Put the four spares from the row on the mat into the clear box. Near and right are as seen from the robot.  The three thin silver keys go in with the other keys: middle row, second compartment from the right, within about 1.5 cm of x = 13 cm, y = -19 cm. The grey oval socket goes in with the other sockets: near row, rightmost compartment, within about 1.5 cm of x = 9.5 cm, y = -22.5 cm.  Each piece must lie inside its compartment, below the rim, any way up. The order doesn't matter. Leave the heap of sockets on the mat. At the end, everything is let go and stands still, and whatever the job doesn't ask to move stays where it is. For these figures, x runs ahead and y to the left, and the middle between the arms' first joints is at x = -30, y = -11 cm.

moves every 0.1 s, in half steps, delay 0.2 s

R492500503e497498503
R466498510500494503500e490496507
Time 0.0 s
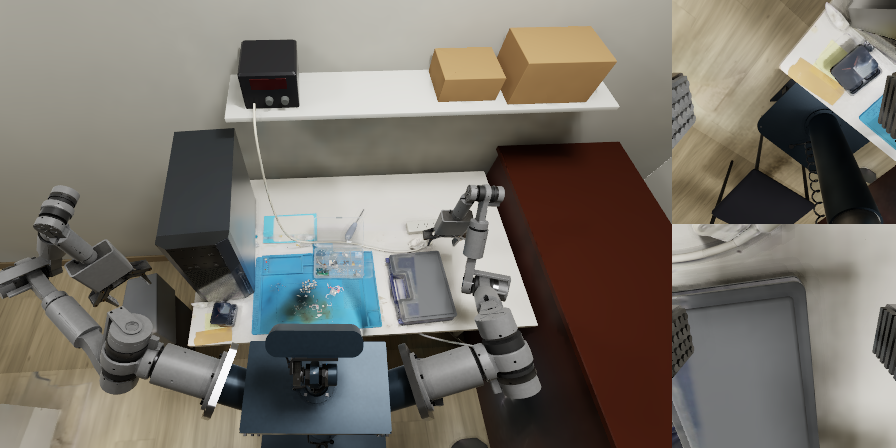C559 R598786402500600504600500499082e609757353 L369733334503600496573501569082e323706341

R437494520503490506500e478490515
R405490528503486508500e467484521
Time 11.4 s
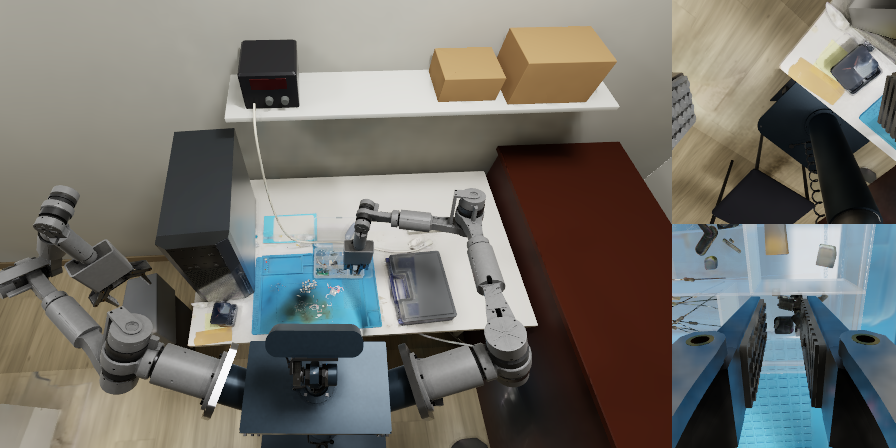C559 R523806384499600500600501500017e594706379 L369733334503600496573501569082e323706341

R440442471500468500500
R429440461500464500500
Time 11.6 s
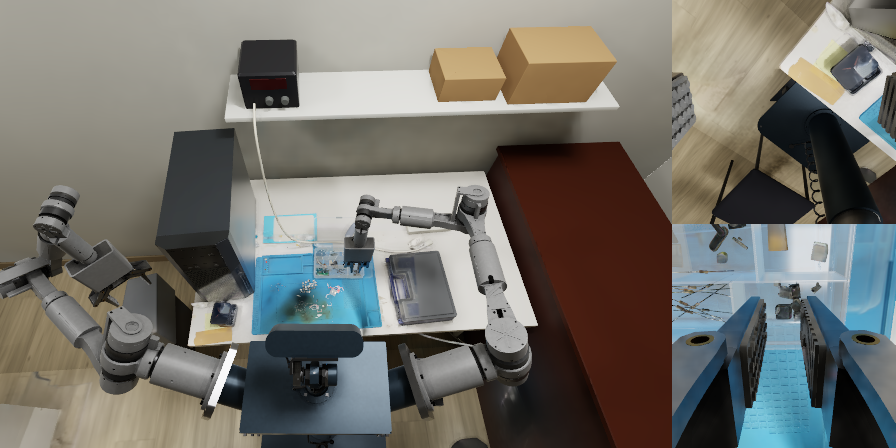C559 R521799384500600500600500505017e591703379 L369733334503600496573501569082e323706341

R431440463500464500500
R458466480501482501500
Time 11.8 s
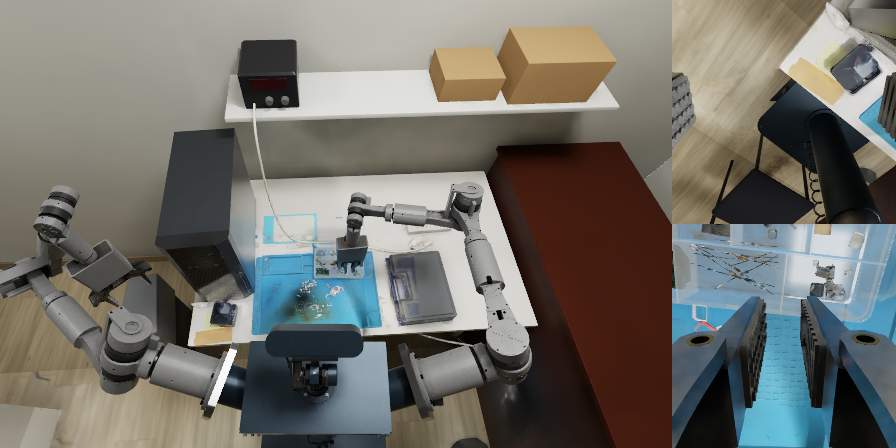C559 R513793379500600500598500519017e585700379 L369733334503600496573501569082e323706341

R489492495
hold
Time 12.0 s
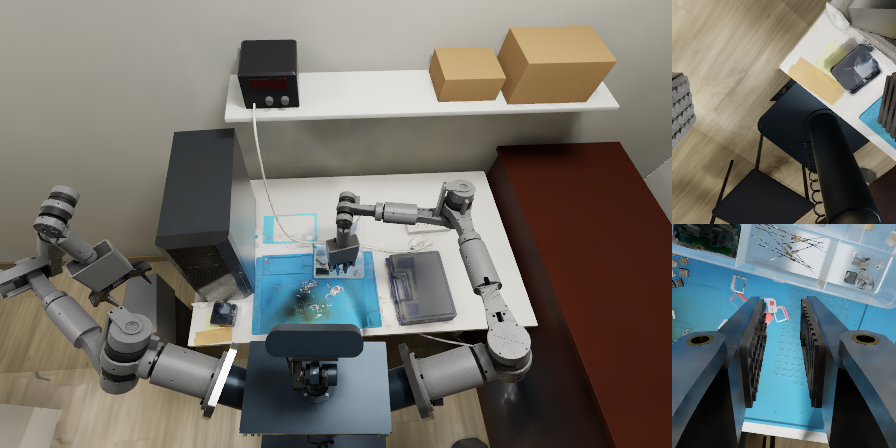C559 R507788376499600500596501528017e581698379 L369733334503600496573501569082e323706341

hold
hold
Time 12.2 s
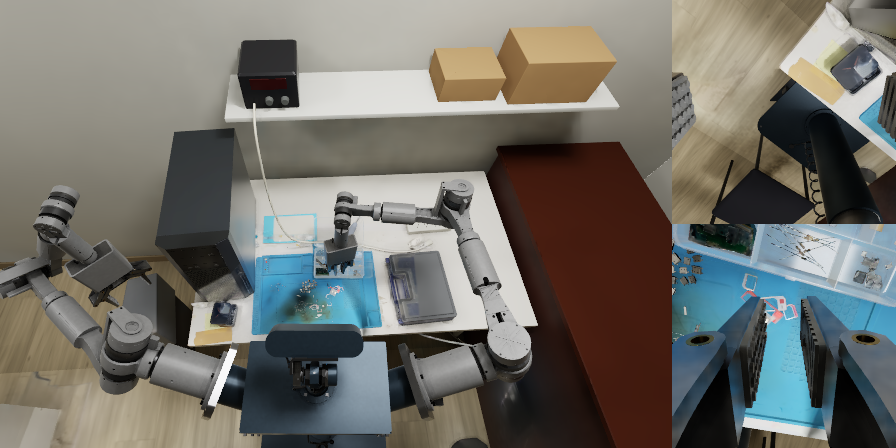C559 R507788376499600500596501528017e580697379 L369733334503600496573501569082e323706341

R486514495500496500500e484510496
R450548480500482500500e446536488
R412584459499468499500e409562472
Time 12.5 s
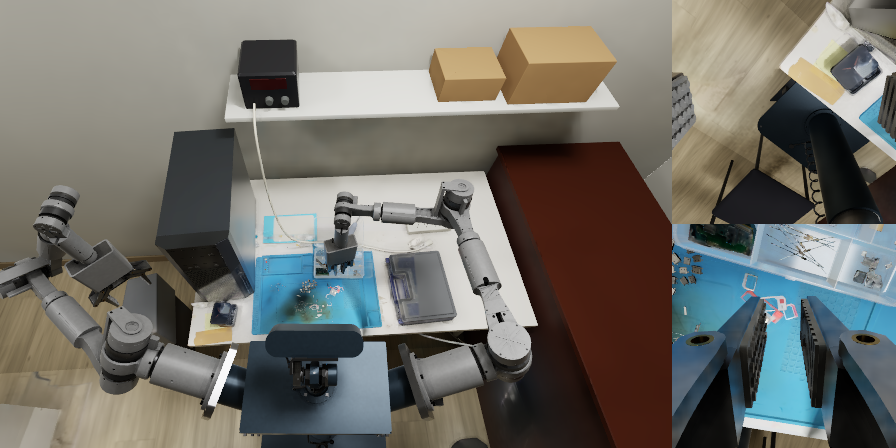C559 R506789376499600500596500529017e578699379 L369733334503600496573501569082e323706341

R399600441499462499500e391572458
R407590432499464501500e404562454
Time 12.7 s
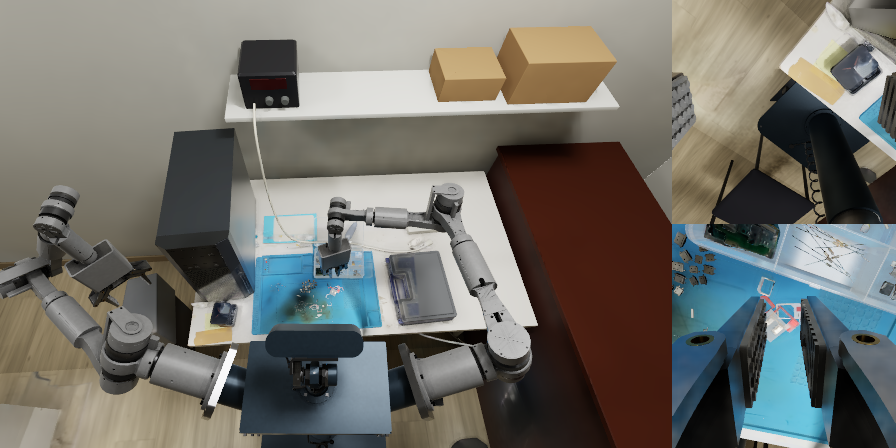C559 R497798373500600501592500540017e569704376 L369733334503600496573501569082e323706341

R442558448499476501500e438540467
R478522477499490499500e474516484
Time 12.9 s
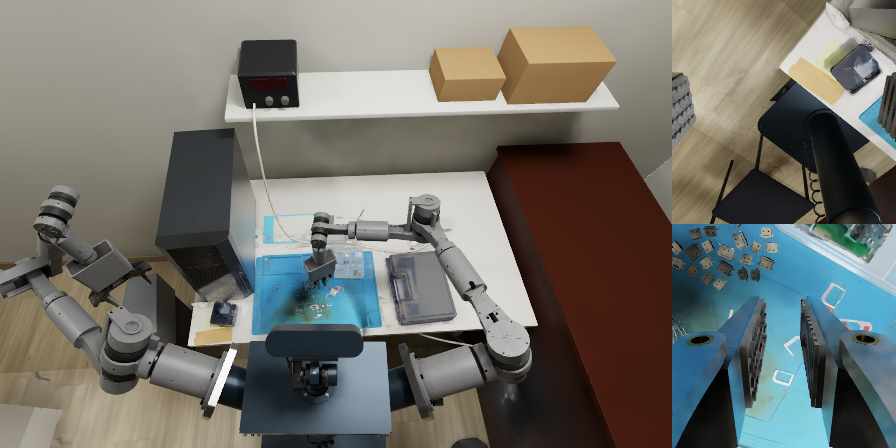C559 R487808366499600500585501553017e560711372 L369733334503600496573501569082e323706341

R497504494
hold
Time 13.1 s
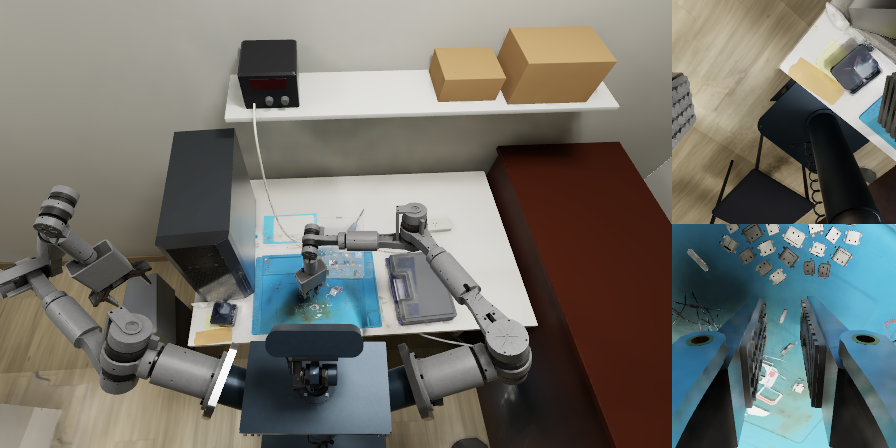C559 R484811363499600500582501557017e556713370 L369733334503600496573501569082e323706341

hold
hold
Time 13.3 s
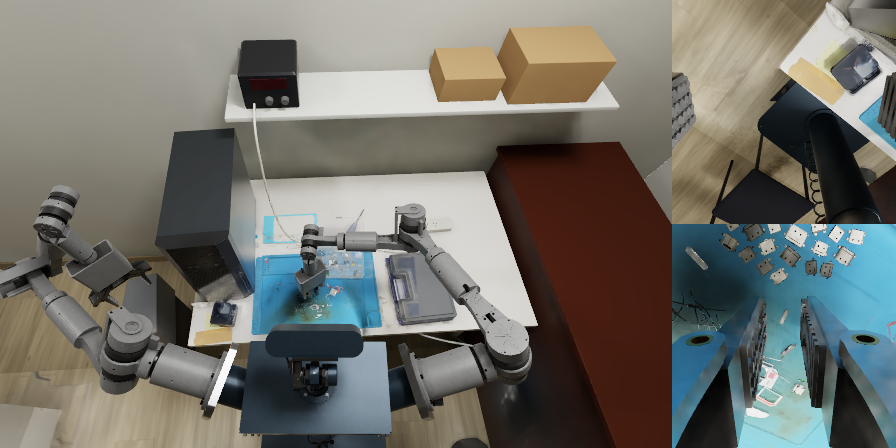C559 R484811364499600500582501557017e556713369 L369733334503600496573501569082e323706341

R500506500e499504499
R500518500e498514496
R499522499e500518494
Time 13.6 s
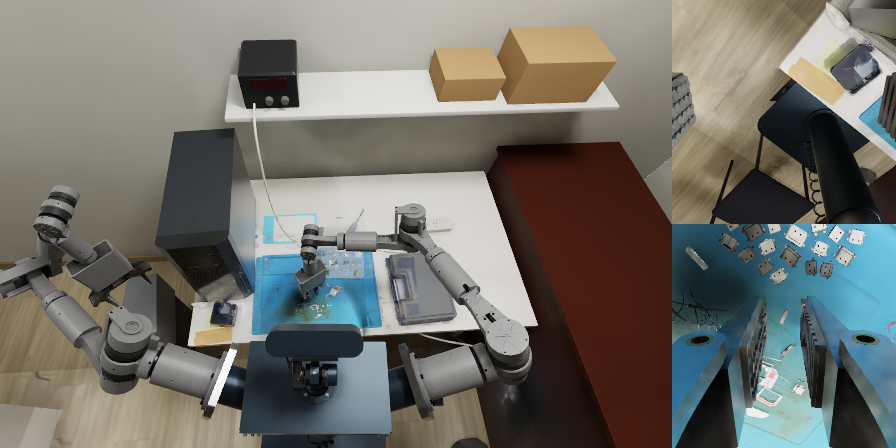C559 R484811364500600500582501557017e556714369 L369733334503600496573501569082e323706341

R500512497e500510497
hold
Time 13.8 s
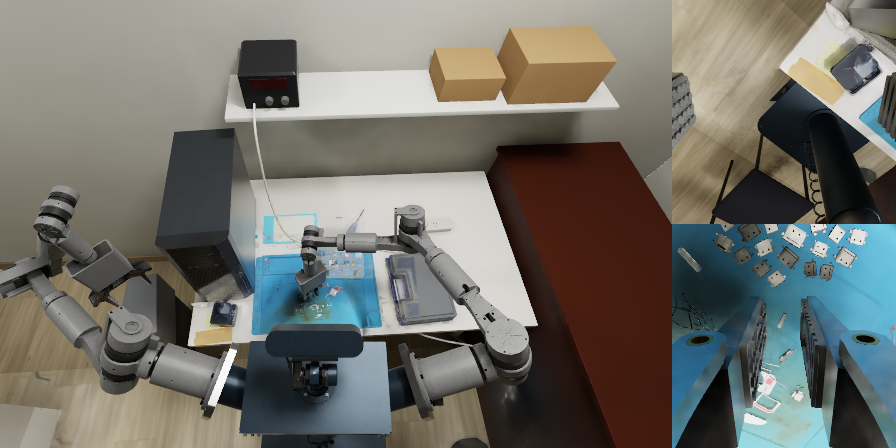C559 R485814364500600500583500556017e555715369 L369733334503600496573501569082e323706341

hold
hold
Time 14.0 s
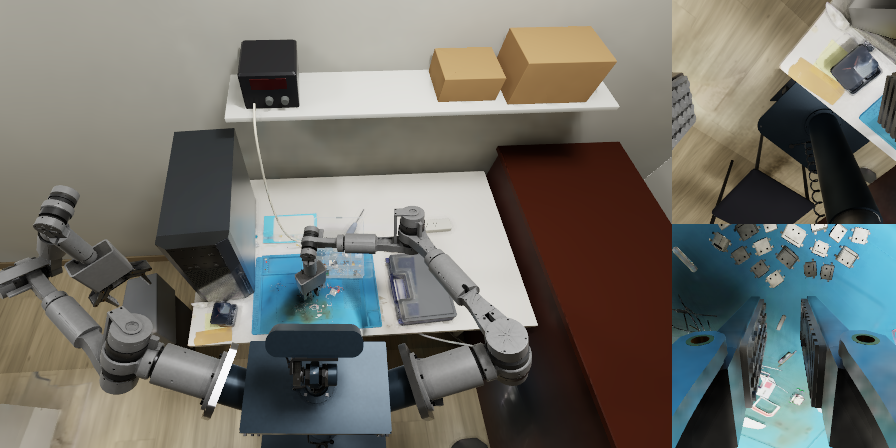C559 R485814364500600500583500556017e555716369 L369733334503600496573501569082e323706341

hold
R500500500500500500495
R500500500500500500495
R499502499500500500495
R500502500500500500495
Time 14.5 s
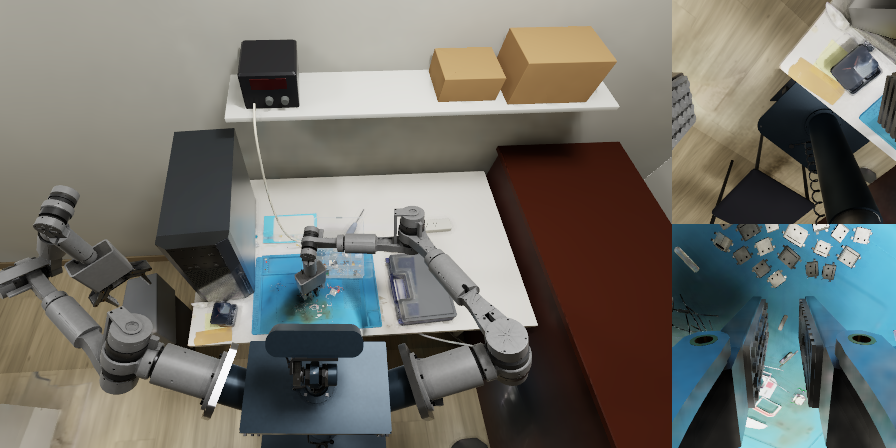C559 R484814363500600500582501557012e555716369 L369733334503600496573501569082e323706341

R501500499500500500495
R503500500500500500495
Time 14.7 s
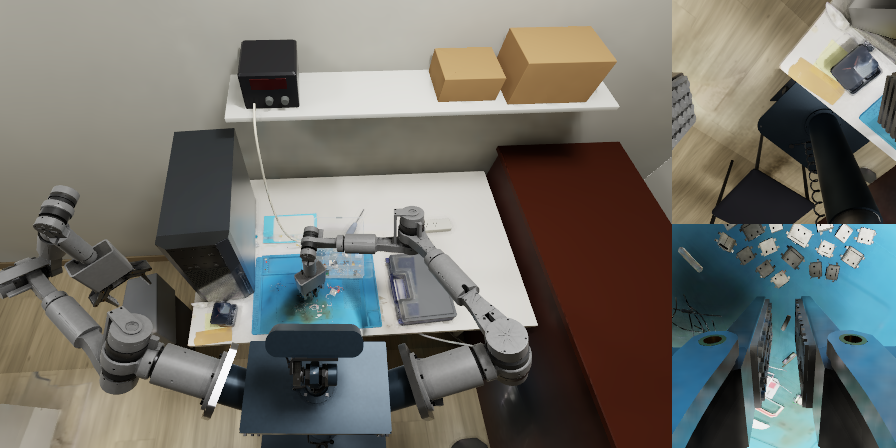C559 R484814363499600500582501557008e555716369 L369733334503600496573501569082e323706341

hold
hold
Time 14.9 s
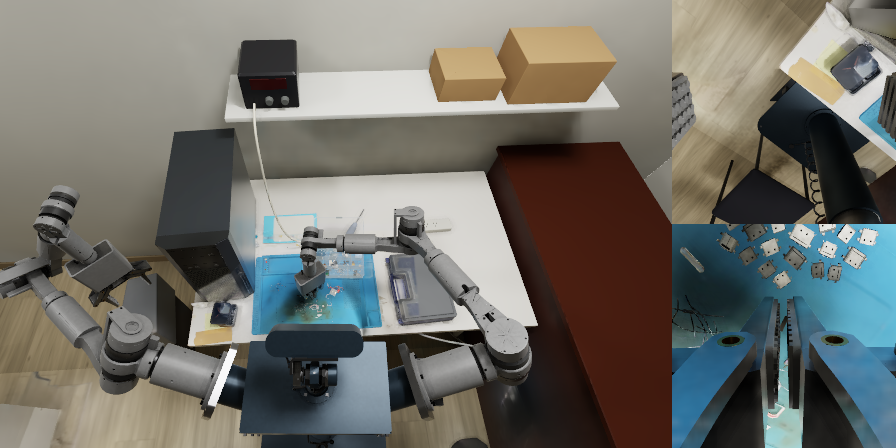C559 R484814363499600500582501557003e555716369 L369733334503600496573501569082e323706341

hold
R500502500500500500508
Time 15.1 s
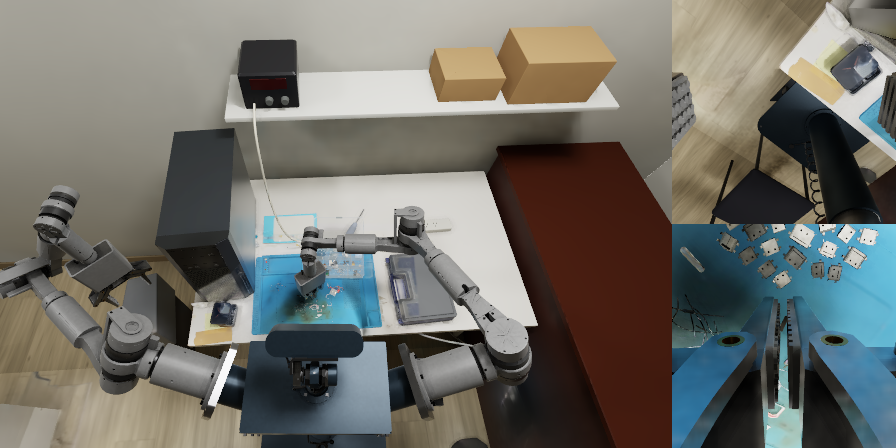C559 R484814363499600500582501557003e555716369 L369733334503600496573501569082e323706341

hold
R500486500
R500470500
R507456507500516500500
R512446514500532500500
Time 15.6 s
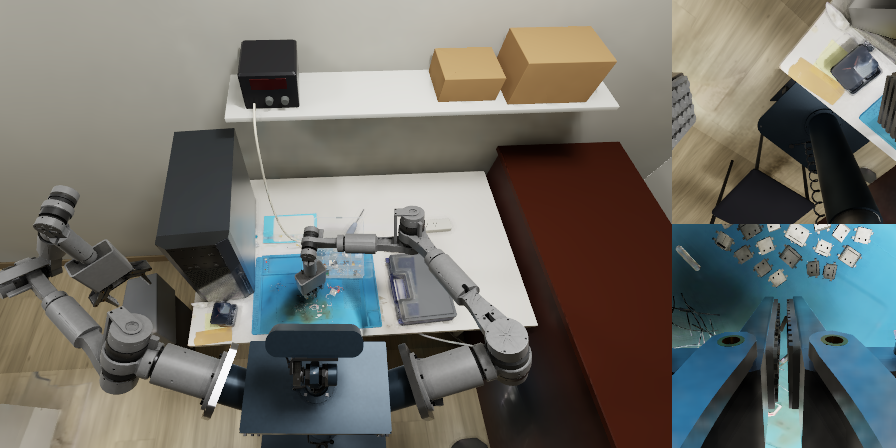C559 R485812363500600500582500557003e556714369 L369733334503600496573501569082e323706341

R525446532501536501500
R537448543501536501500
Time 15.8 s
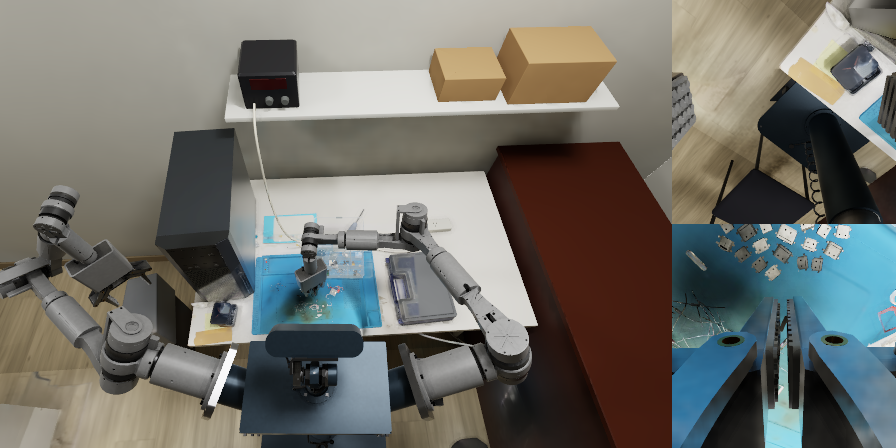C559 R486806365500600500589500546003e558711371 L369733334503600496573501569082e323706341

R525470529500518500500
R506494508
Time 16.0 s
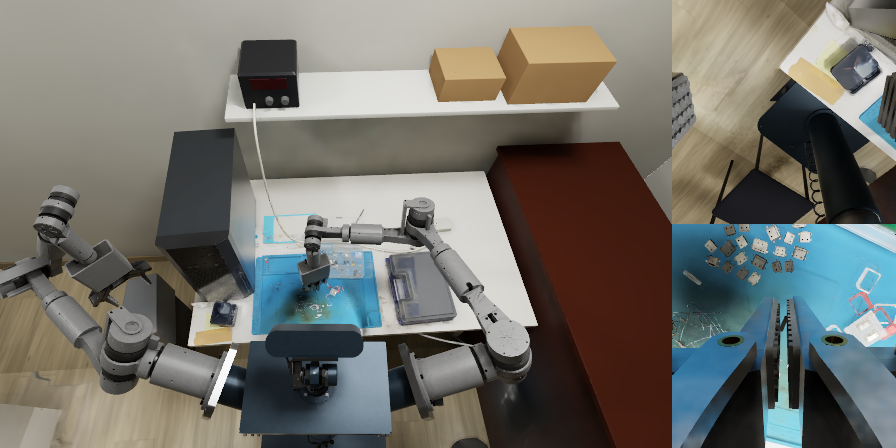C559 R490800369500600500594500533003e561708373 L369733334503600496573501569082e323706341

hold
hold
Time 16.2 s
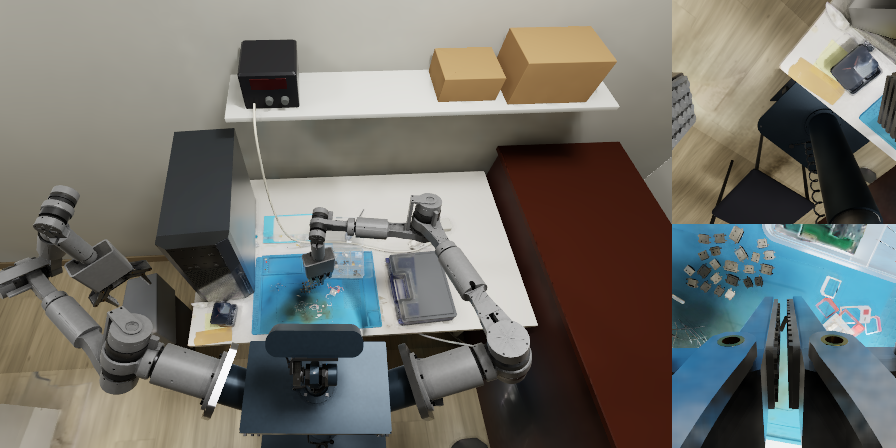C559 R491799370500600500595500532003e563707374 L369733334503600496573501569082e323706341

R526502530500512500500e524492509
R587504598500538500500e579476527
R636502644501554499500e618464532
